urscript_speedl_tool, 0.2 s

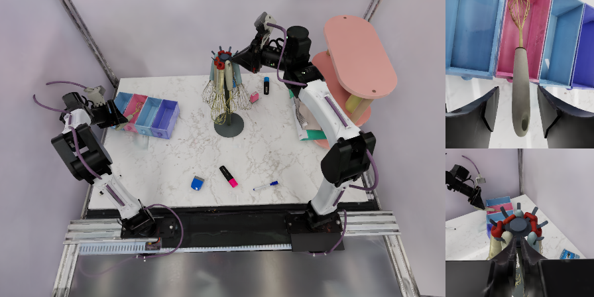R 25 544 625, -90 2 43, 43 3 90, 6. L -468 849 605, 30 68 67, 93 -37 -4, 53. Camera 956, -3 88 48, 100 3 0

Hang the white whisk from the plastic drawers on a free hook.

speedl(in_tool([0.000, 0.000, 0.000, 0.00, 0.00, 0.00]), a=5) # right
rq_move(248) # right
speedl(in_tool([-0.003, 0.001, 0.000, 0.00, -0.02, 0.00]), a=5) # left
rq_move(104) # left
